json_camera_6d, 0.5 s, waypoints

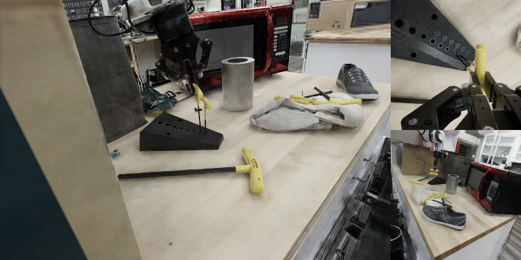R 0 -101 510, 34 82 46, 92 -39 2, 13. Camera 303, -9 -88 -47
{"arm": {"position": [0.000, -0.101, 0.510], "rotation": [-0.197, -0.411, 0.890, 0.919, -0.393, 0.022], "gripper": 0.013}}

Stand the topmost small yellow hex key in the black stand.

{"arm": {"position": [-0.004, -0.098, 0.514], "rotation": [-0.188, -0.415, 0.890, 0.921, -0.389, 0.013], "gripper": 0.000}}
